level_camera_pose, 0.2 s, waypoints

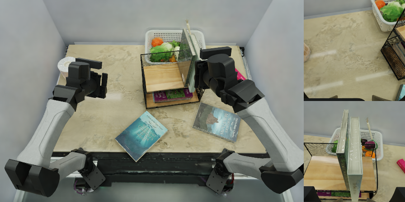R 194 617 446, -13 52 85, 99 0 16, 43. L -227 718 450, 16 69 71, 98 0 -22, 61. Camera 939, 0 87 49, 100 -1 0
R549654362487552585599500516043 L443680363516569571598500478061

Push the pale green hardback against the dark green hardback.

R548658362487552585599500516000 L443680363516569571598500479060
